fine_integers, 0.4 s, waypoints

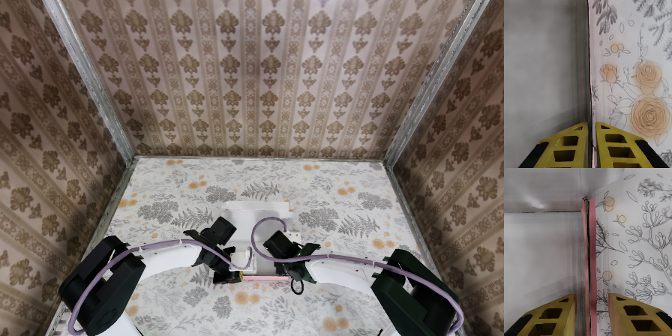R 269 -101 25, 44 -1 -90, 0 -100 1, 23. L 221 54 27, -4 -50 -87, -100 0 5, 1. Camera -81 7 856, 67 2 -74, 3 -100 0
26864,-10056,2525,30541,-12,7107,2309,22107,5445,2731,19220,-18954,4625,138

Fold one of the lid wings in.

26821,-10118,6150,30915,34,7203,2400,22118,5439,2739,19219,-18955,4629,0
